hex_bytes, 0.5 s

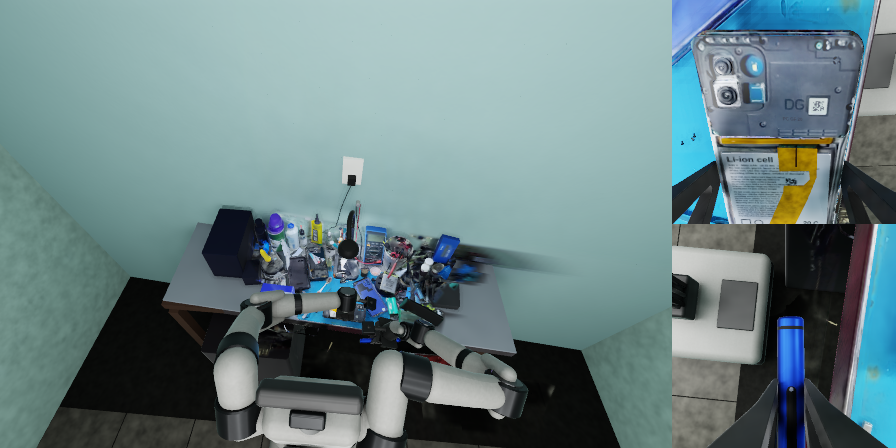R 167 1159 386, -49 87 -1, -3 0 100, 15. L 69 1166 503, 1 100 1, -13 1 -99, 75. Camera 1203, 2 78 63, 100 -3 0

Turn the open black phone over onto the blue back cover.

800800800800800800EDA7DF8295D37FE85681D4DA
